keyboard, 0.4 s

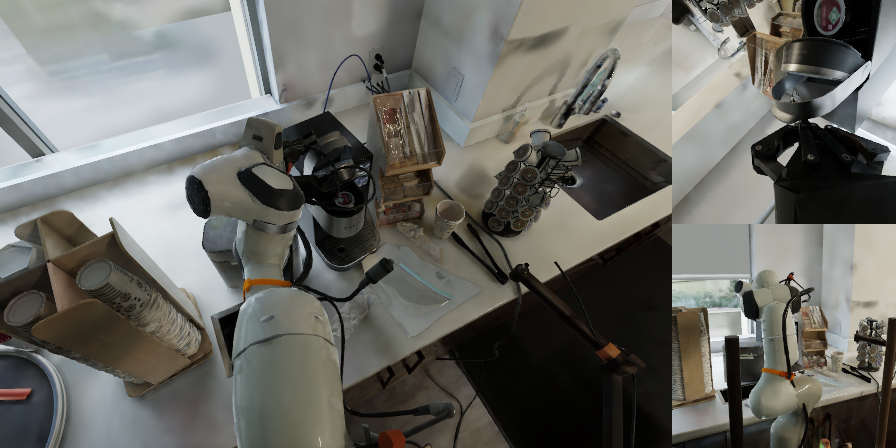R -53 523 595, 46 38 81, -73 68 9, 0. Camera 958, 0 82 57, 100 0 0

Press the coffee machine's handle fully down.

> d30 f13 s30 i9 e6 j12
